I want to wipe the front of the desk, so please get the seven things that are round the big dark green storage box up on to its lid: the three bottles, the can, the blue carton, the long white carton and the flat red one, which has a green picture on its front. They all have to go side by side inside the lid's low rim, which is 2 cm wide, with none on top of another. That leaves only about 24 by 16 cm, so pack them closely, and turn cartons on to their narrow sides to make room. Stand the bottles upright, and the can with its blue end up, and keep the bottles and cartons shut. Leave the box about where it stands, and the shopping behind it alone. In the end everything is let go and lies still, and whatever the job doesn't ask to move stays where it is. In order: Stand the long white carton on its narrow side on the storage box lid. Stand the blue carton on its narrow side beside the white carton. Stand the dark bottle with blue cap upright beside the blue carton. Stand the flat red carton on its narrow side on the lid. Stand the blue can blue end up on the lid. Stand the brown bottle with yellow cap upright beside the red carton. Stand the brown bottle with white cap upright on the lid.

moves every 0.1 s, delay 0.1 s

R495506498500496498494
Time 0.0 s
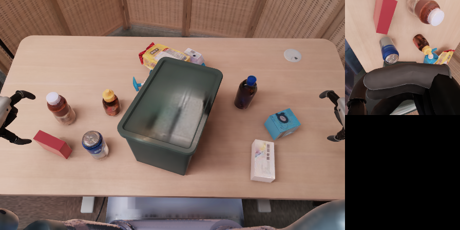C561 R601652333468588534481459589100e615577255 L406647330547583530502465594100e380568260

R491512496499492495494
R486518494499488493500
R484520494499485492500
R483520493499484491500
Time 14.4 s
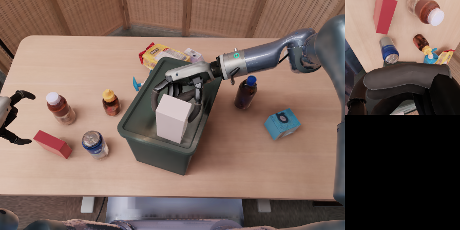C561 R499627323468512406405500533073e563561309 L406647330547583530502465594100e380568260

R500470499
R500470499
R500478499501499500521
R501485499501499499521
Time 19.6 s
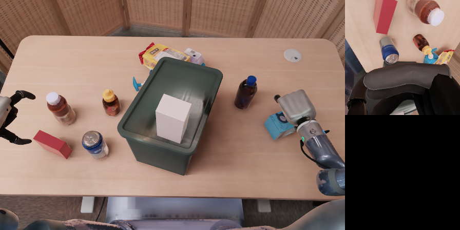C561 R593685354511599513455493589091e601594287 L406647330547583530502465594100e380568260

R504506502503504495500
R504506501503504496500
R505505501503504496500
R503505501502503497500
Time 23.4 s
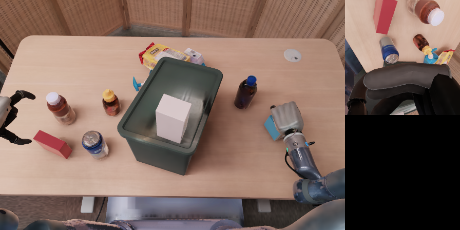C561 R595698354519597516460493591069e595610284 L406647330547583530502465594100e380568260

R496475500495495511490
R493474497493493513490
R490470497493492513490
R489468496493492513490
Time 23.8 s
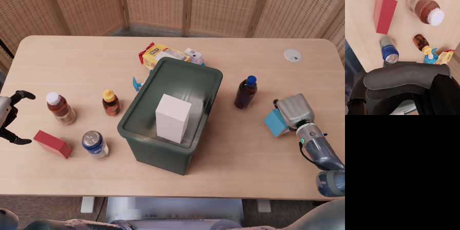C561 R592688353500600509455492589069e601595287 L406647330547583530502465594100e380568260

R486466495492492513490
R486464495492491512490
R484462496492490512490
R484462495493490511490
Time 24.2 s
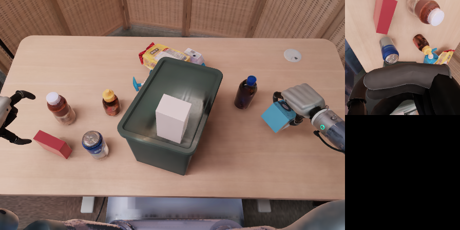C561 R585674351477597496448491585069e603577287 L406647330547583530502465594100e380568260

R482461495492490510490
R481461494492489510490
R480460496492489510490
R479462495491489510490
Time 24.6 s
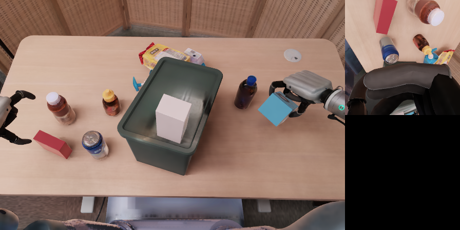C561 R577658348461589479439491578069e600563288 L406647330547583530502465594100e380568260

R477462496491489509490
R476464495491489509490
R473466495490489508490
R472468495489489508490
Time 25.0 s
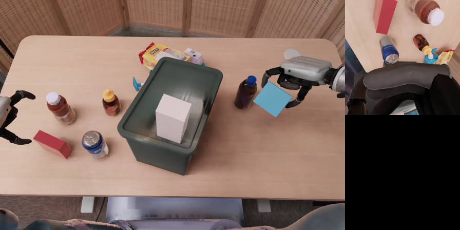C561 R567643346451577460430492571069e595556290 L406647330547583530502465594100e380568260

R469470496489489508490
R467474495489489508490
R466481494489490507490
R467485495489491506490
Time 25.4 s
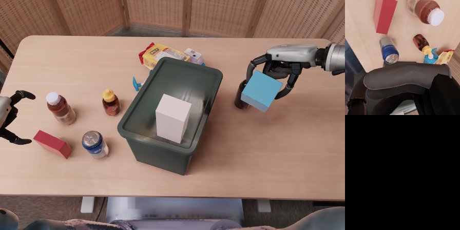C561 R554631344449562440421494561069e590554294 L406647330547583530502465594100e380568260

R475490497492493504490
R473494497493494504490
R468496496490494505490
R467496496491493505490
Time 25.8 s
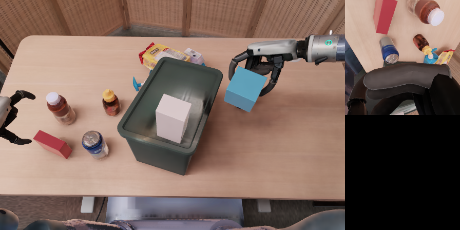C561 R542628343451549428416497555069e584557299 L406647330547583530502465594100e380568260

R467500496493494504490
R465504496492495504490
R465506497492496504490
R477503499496497503490
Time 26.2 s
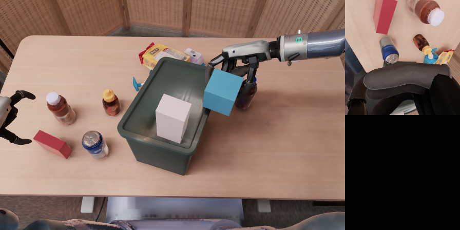C561 R528629341454536419413498549069e579562305 L406647330547583530502465594100e380568260

R481503499498498502490
R481504499498499502490
R480505498497499502490
R484504500497499502490
